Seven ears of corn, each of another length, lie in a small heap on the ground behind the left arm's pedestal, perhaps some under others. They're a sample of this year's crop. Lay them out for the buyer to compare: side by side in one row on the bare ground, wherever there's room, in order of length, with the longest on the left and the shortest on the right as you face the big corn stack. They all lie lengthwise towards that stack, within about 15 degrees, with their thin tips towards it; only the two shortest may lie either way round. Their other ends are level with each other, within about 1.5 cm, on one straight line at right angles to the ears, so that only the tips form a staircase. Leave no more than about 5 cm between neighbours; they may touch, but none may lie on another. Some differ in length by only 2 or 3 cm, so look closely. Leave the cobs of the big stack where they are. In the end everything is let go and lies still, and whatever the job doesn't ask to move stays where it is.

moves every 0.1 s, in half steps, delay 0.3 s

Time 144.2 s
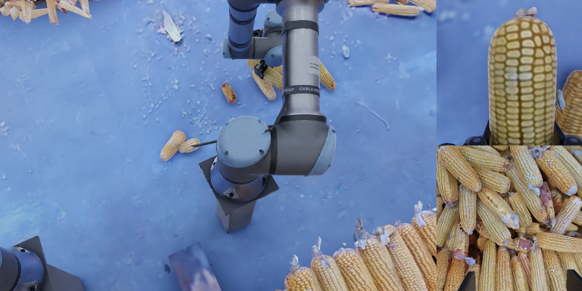C563 R408642195520589458410499456087 L562830507500600500577499564054

L656490532500534500490
L627492523500528500490
L587494514500518500490
L553498506500512500490
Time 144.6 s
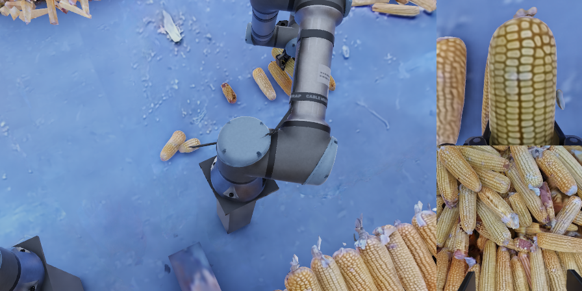C563 R408642195520589458410499456087 L581829514501600500586499551054

L528500503500506500490
L515502501
L509502500
L505504498
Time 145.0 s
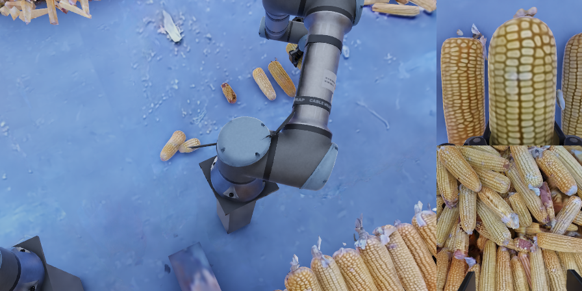C563 R408642195520589458410499456087 L593828516501600500590499543054

L505504498
L503502499
hold
hold
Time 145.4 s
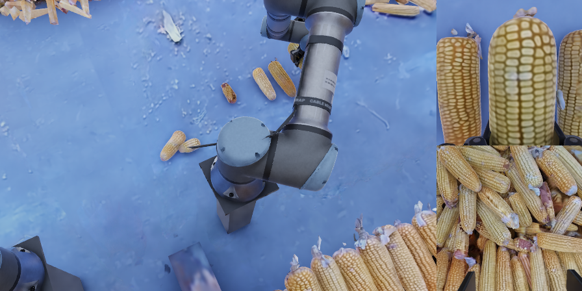C563 R408642195520589458410499456087 L594828516501600500591499542054

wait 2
L498512499
L500522500
L500534500
L500540500
L500544500
L500546500
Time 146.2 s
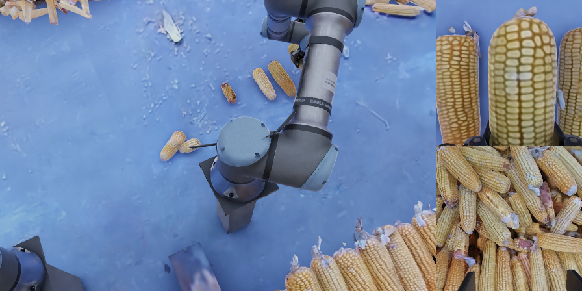C563 R408642195520589458410499456087 L595830516501600500591499542054

L500546500
L500546500
L500546500
L502546501
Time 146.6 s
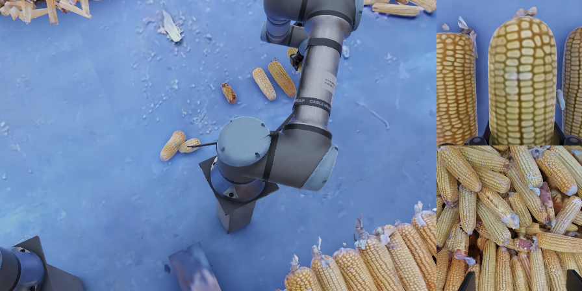C563 R408642195520589458410499456087 L595835516501600500591499542054

L502546501
L502546501
L502542501
L500538500
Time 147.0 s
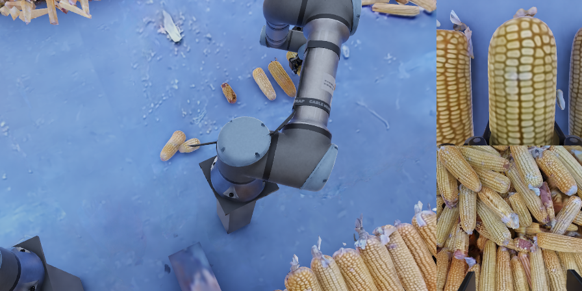C563 R408642195520589458410499456087 L595840516501600500591499542054

L499530502
L499522502
L499514502500502500514
L499510502500502500514
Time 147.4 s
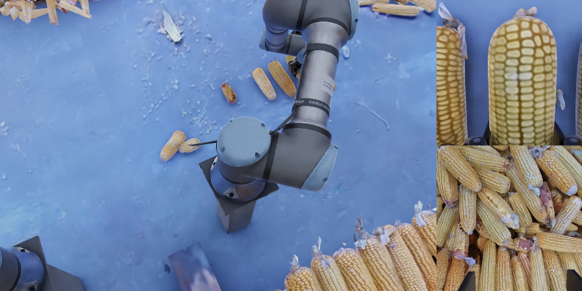C563 R408642195520589458410499456087 L595845516501600500591499542054

L499486502500502500514
L500464500500500500514
L500428500500500500514
L500398500
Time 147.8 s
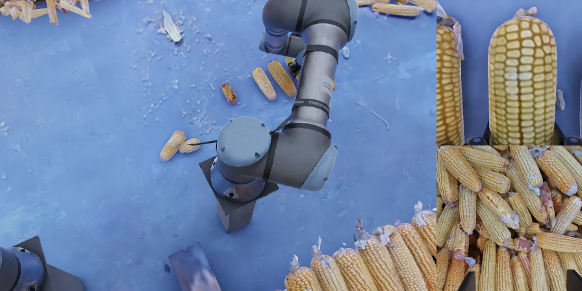C563 R408642195520589458410499456087 L595848516501600500591499542054

L500376500
L500364500
L473362496500484500500
L447364490500470500500
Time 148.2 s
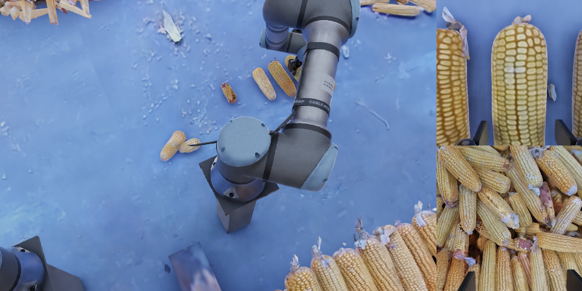C563 R408642195520589458410499456087 L595841516501600500591499541068

L447398490500470500500
L455430491500476500500
L471458495500484500500
L485478499500492500500
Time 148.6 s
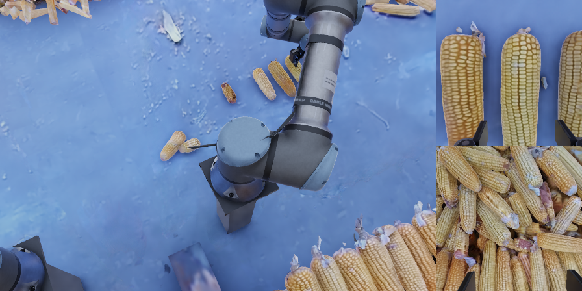C563 R408642195520589458410499456087 L593825516501600500589499546068

L491488500
L495492502
L497496501
hold
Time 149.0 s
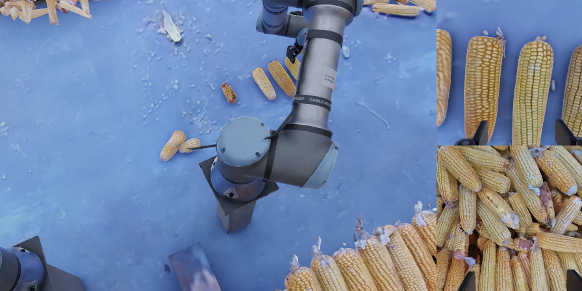C563 R408642195520589458410499456087 L589819515500600500585500553068

hold
hold
hold
L483508498500496500500
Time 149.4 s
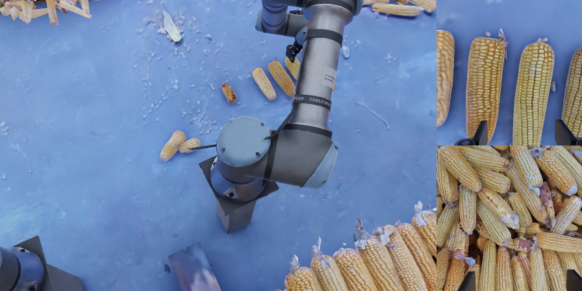C563 R408642195520589458410499456087 L588818515500600500585500553068

L436522495500486500500
L360546485500472500500
L275570463500452500500
L300564462500458500500
L246576433500444500500
L306558440500456500500
L254568401500442500500
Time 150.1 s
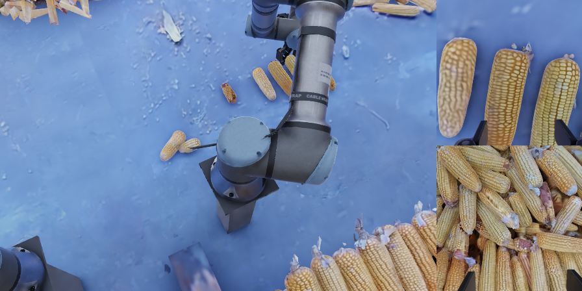C563 R408642195520589458410499456087 L574822514501600500579499562068

L312552416500454500500
L260558368498438499500
L317542392498450499500
L276544339498434499500
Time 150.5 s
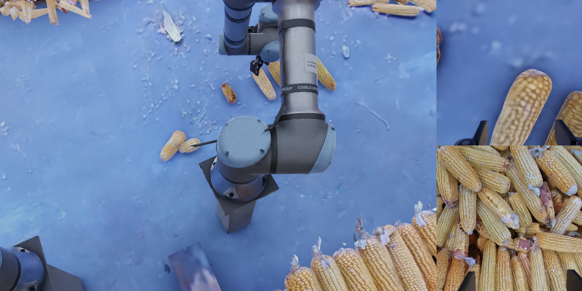C563 R408642195520589458410499456087 L547830507500600501564499577068

L333530369500448500500
L307526318500432500500
L358518354500446500500
L342508309500432500500
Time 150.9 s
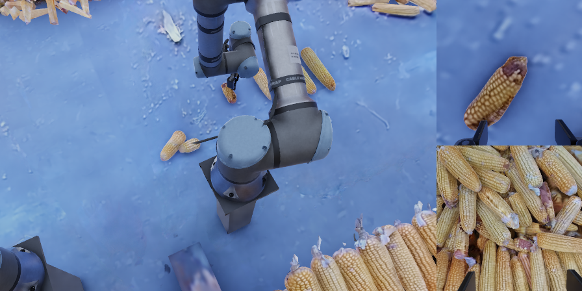C563 R408642195520589458410499456087 L521835493500600500545499590068

L344496274500420500500
L379492311498434499500
L391478292498428499500
L414466295498428499500
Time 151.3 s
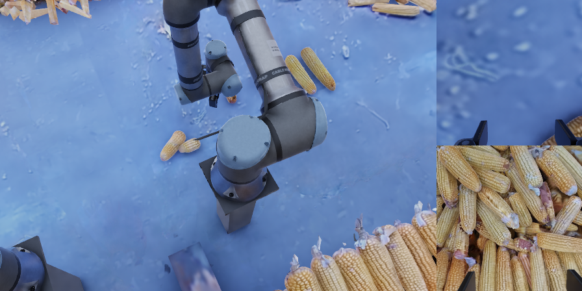C563 R408642195520589458410499456087 L501837473500600501520499598068

L430456298500428500500
L448452321500434500500
L467458363500448500500
L482470409500466500500
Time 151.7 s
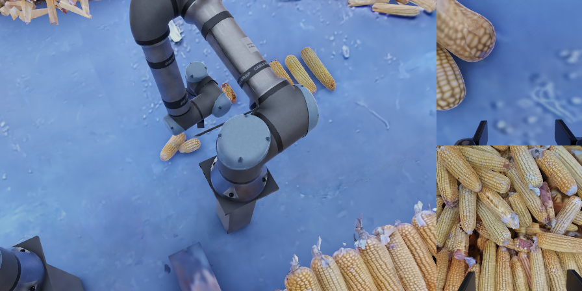C563 R408642195520589458410499456087 L486835449500600501490499600068

L493482447500480500500
L498492472500490500500
L501498485
L502500492
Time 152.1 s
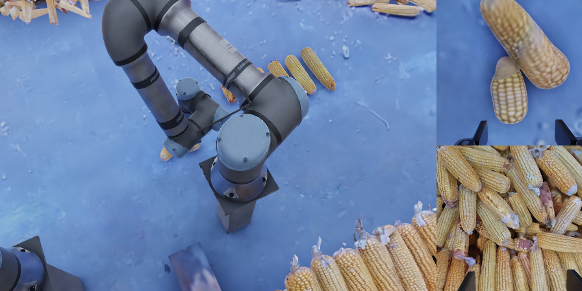C563 R408642195520589458410499456087 L480830431500600501468499595068

L503500495
hold
hold
hold
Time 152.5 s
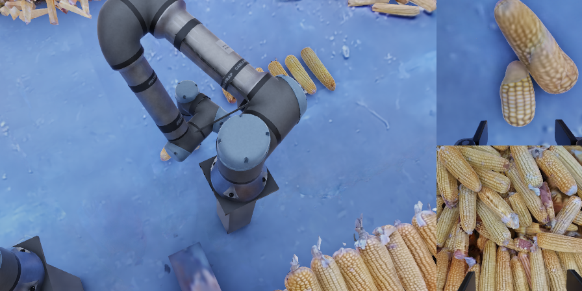C563 R408642195520589458410499456087 L480829429500600501465499594068

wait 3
L499512502500498500496
L499524502
L498534504500496500500
L498542504
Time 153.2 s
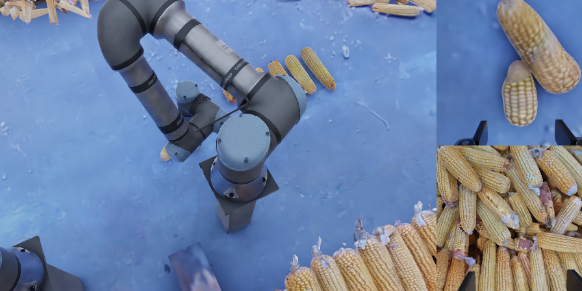C563 R408642195520589458410499456087 L480829428500600501464499593068

L498544504500496500500
L498546504
L498548504
L496548503500496500500
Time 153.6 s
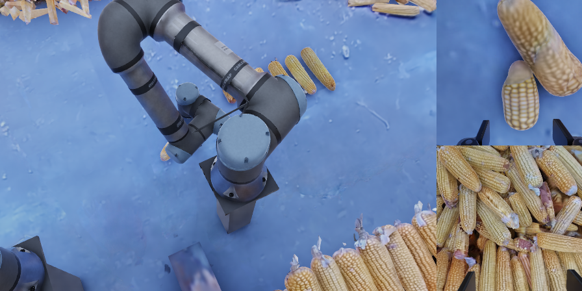C563 R408642195520589458410499456087 L480833428500600501463500593064

L497548501
L497548501
L497548501
L497548501
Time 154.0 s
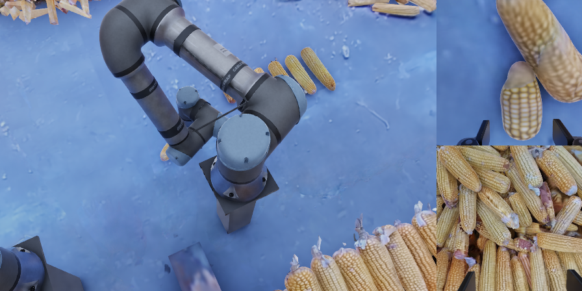C563 R408642195520589458410499456087 L480839428500600500462500592064

L497542501
L497538501
L497532501
L497526501
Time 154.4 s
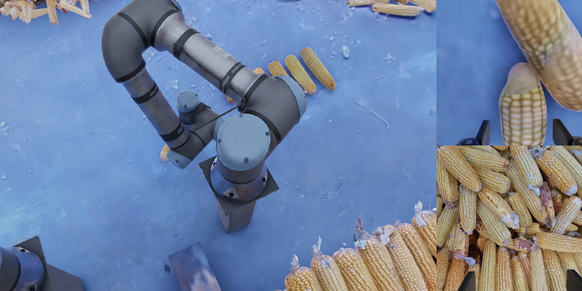C563 R408642195520589458410499456087 L480845428500600500461500592064

L496518503
L496510503
L496502503499500502460
L499498502500500500460
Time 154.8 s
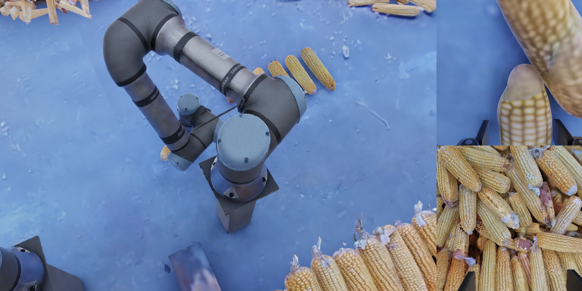C563 R408642195520589458410499456087 L480849428500600500461500592064

L499494502500500500460
L499492502
L499476502500500500460
L497462501500500500460
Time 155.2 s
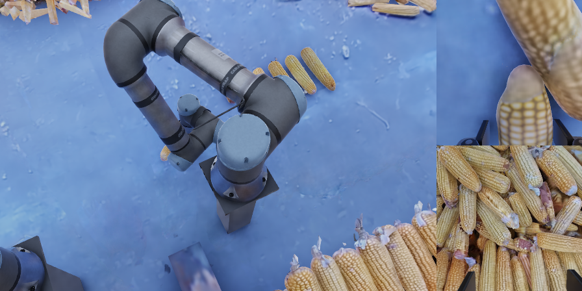C563 R408642195520589458410499456087 L480849428500600500461500592059

L497430501499500502460
L497402501499500502460
L502384528499516502490
L504376555502534501490
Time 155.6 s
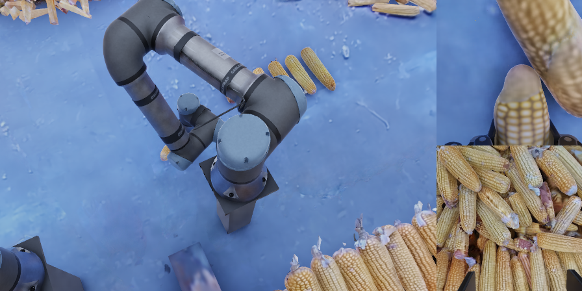C563 R408642195520589458410499456087 L480847428501600500461500592047

L505404554502562501490
L504432542502584501490
L503460526500600500490
L502480514500612500490
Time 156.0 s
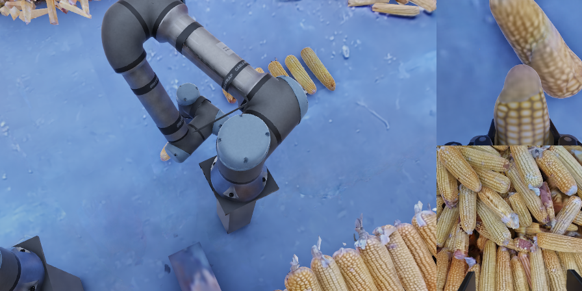C563 R408642195520589458410499456087 L480835431500600500466500594047

L500490509500588500490
L500494504500562500490
L498496504500536500490
L499498502500518500490
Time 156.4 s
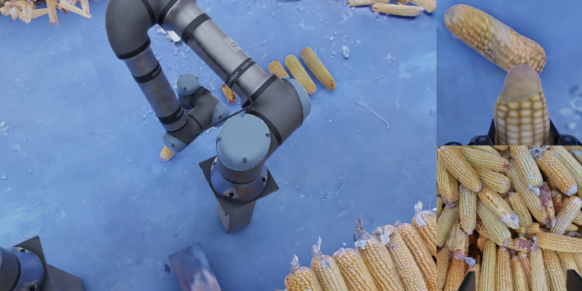C563 R408642195520589458410499456087 L481828435500600500504500600047

L499498502500508500490
hold
hold
hold
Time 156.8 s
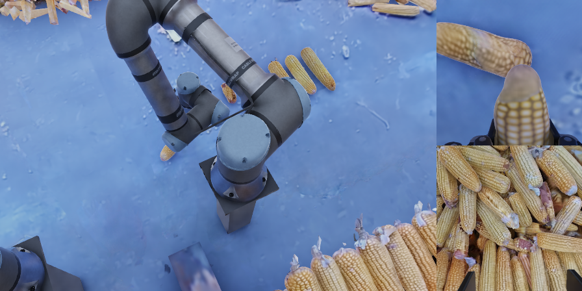C563 R408642195520589458410499456087 L481828435501600500524500597047

hold
hold
hold
L502508519500510500490
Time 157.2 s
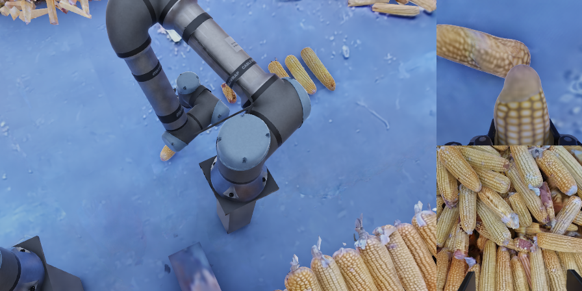C563 R408642195520589458410499456087 L481828435500600500525500597047

L510528570500540500490
L530548642500580500490
L560562717500618500490
L557550691500602500490
L589544722502616501490
L610530721502614501490
L608520693502602501490
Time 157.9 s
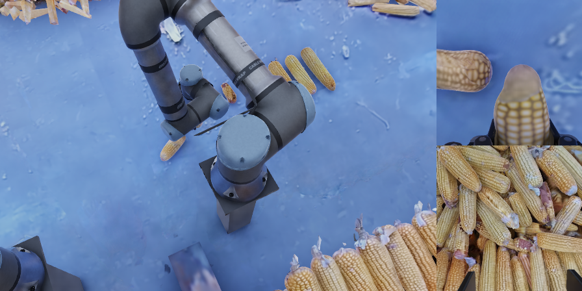C563 R408642195520589458410499456087 L484833449501600500550500587047

L586510643500576500490
L559504589500548500490
L532502547500526500490
L514500525500512500490
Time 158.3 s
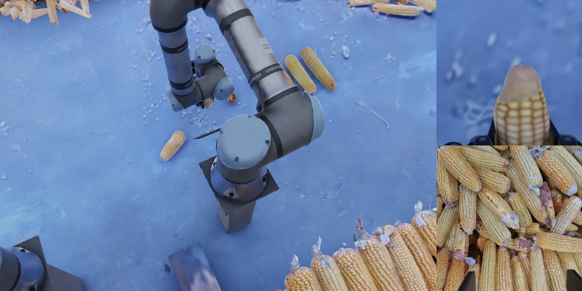C563 R408642195520589458410499456087 L497837477500600500586500552047

L507500512
L503500508
hold
hold
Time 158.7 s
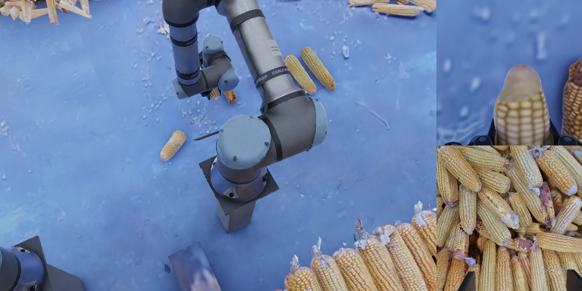C563 R408642195520589458410499456087 L501838482500600500591500543047

hold
hold
hold
hold
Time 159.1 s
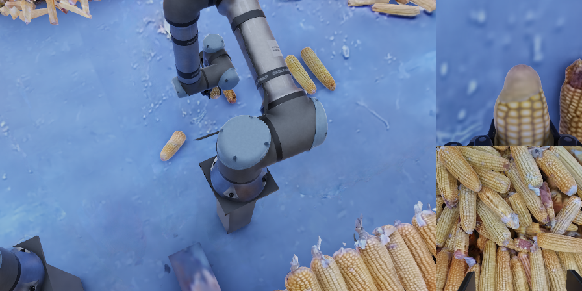C563 R408642195520589458410499456087 L501838483500600500591500542047

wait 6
L501510498
L501518498
L501526498
L501534498
L500536500
L500538500
L500538500
L500538500
L500536500
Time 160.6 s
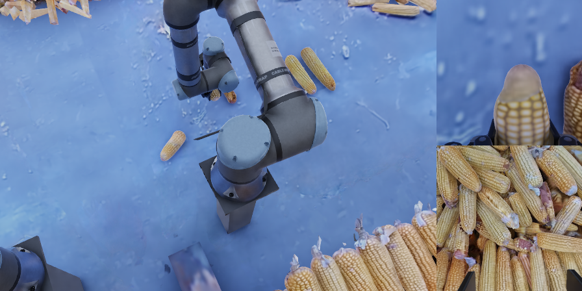C563 R408642195520589458410499456087 L501841482500600500591500542047

L500536500
L500530500
L500524500
L500516500500500500514
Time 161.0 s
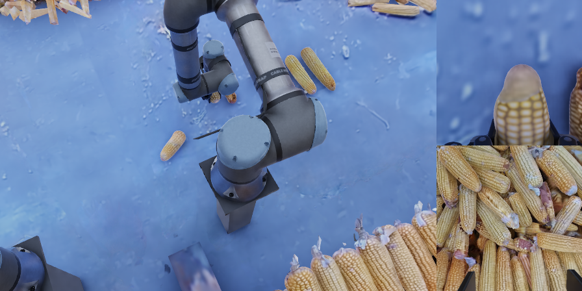C563 R408642195520589458410499456087 L501845482500600500591500542047

L500512500500500500514
L500488500500500500514
L502466501500500500514
L502438501500500500514
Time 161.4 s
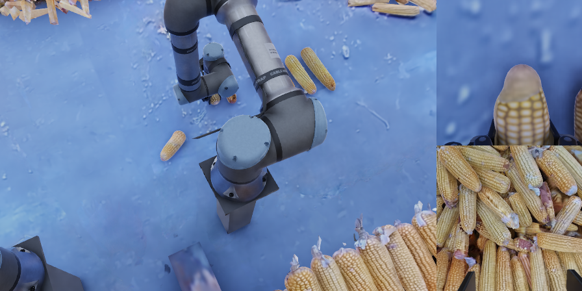C563 R408642195520589458410499456087 L501848482500600500591500542047

L502414501
L479396483500516500511
L460386464500532500511
L461410465500564500511
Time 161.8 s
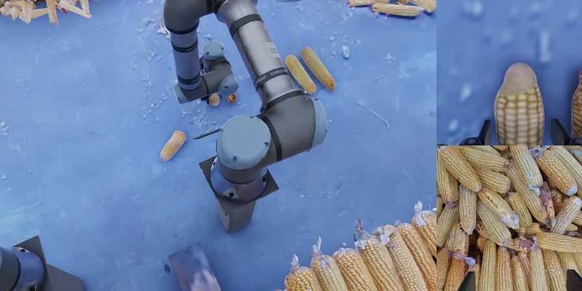C563 R408642195520589458410499456087 L501845483500600500591500542061

L469438473500592500511
L481464484500612500500
L490482493500626500500
L495492497500632500500
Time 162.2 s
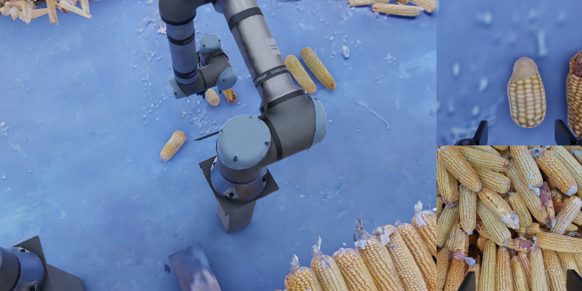C563 R408642195520589458410499456087 L497833480500600500595500530070

L498496499500636500500
L498498499500604500500
L500498500500572500500
L500500500500540500500
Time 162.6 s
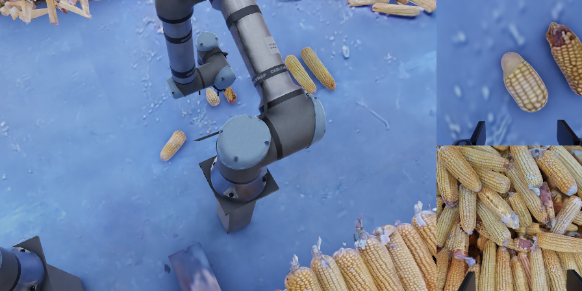C563 R408642195520589458410499456087 L496830478501600500598499481072

L500500500500520500500
L500500500500510500500
hold
hold
